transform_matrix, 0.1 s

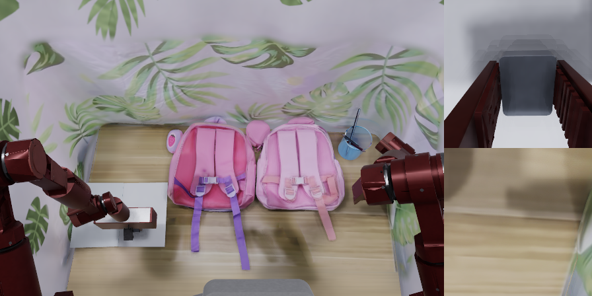R 381 -412 90, 1 -2 -100, 3 -100 2, 92. L 308 328 35, 1 0 -100, -1 100 0, 28. Camera 55 45 1228, 40 1 -92, 0 -100 -1
right matrix: 1.000 0.030 0.007 0.381 0.031 -0.999 -0.024 -0.412 0.006 0.024 -1.000 0.090; gripper: 0.092
left matrix: -1.000 -0.015 0.009 0.308 -0.014 1.000 0.005 0.328 -0.010 0.005 -1.000 0.035; gripper: 0.028

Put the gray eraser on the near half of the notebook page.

right matrix: 1.000 0.030 0.007 0.381 0.030 -0.999 -0.024 -0.412 0.006 0.025 -1.000 0.093; gripper: 0.082
left matrix: -1.000 -0.013 0.012 0.308 -0.013 1.000 0.002 0.328 -0.012 0.002 -1.000 0.030; gripper: 0.022
